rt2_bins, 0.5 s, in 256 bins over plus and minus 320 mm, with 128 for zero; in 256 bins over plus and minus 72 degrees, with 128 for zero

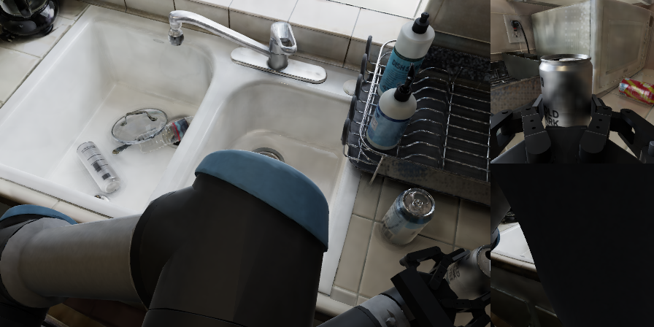R 355 -608 141, 71 -69 -12, -70 -71 -4, 54. Camera 65 -348 758, 49 18 -85, 34 -94 0

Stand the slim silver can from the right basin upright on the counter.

0 128 122 115 127 128 128 94
